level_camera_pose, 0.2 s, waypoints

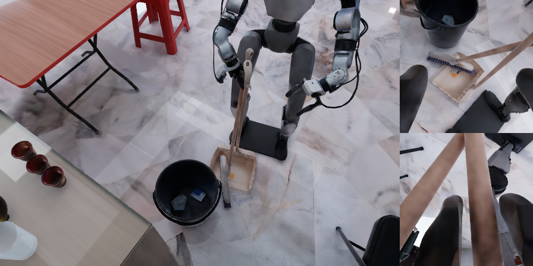R 147 874 782, 46 86 -20, -16 30 94, 28. L 318 832 637, -74 66 -13, -38 -24 89, 68. Camera 1501, -3 85 53, 100 4 0
R537718446546586480484530594028 L580708409426566487462476589068

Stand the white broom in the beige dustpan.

R537718445547586480485530594028 L580708409426566487462476589069
